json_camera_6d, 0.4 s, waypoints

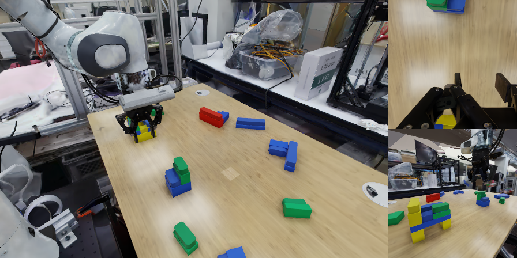R -159 23 639, 3 85 53, -85 30 -43, 51. Camera 508, -5 -83 -56
{"arm": {"position": [-0.159, 0.023, 0.639], "rotation": [0.518, 0.438, -0.735, -0.855, 0.297, -0.426], "gripper": 0.051}}

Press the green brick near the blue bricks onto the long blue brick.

{"arm": {"position": [-0.080, 0.108, 0.503], "rotation": [0.590, 0.426, -0.686, -0.806, 0.359, -0.471], "gripper": 0.051}}
